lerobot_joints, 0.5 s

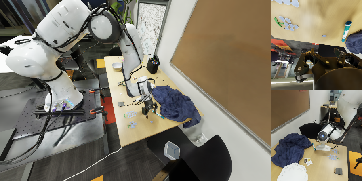R joints -5 54 -14 -105 -79 150 142, 564 -281 97, 8 -67 -74, 99 14 -3, 87. Camera 250 -507 754, 33 61 -73, 92 -37 10
{"j1.pos": -5.1, "j2.pos": 54.4, "j3.pos": -13.7, "j4.pos": -104.8, "j5.pos": -78.9, "j6.pos": 150.3, "j7.pos": 141.6, "grip.pos": 100}

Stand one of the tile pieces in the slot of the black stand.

{"j1.pos": -4.7, "j2.pos": 58.8, "j3.pos": -14.1, "j4.pos": -99.9, "j5.pos": -78.7, "j6.pos": 148.7, "j7.pos": 144.3, "grip.pos": 100}
